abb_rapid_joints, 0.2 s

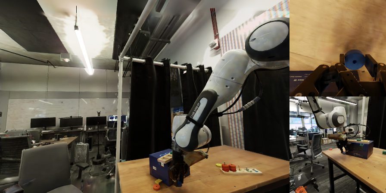R joints -10 0 22 -147 -2 157 3, 480 105 39, 16 3 -99, -19 98 0, 36. Camera -57 508 389, 90 -40 15, -40 -92 -5
MoveAbsJ [-9.6,0.0,21.9,-147.3,-2.3,157.3,3.1], vmax, fine, tool0;
g_MoveTo 35.8;

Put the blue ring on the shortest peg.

MoveAbsJ [-11.8,-4.2,19.0,-147.9,3.7,150.6,-11.1], vmax, fine, tool0;
g_MoveTo 0.1;
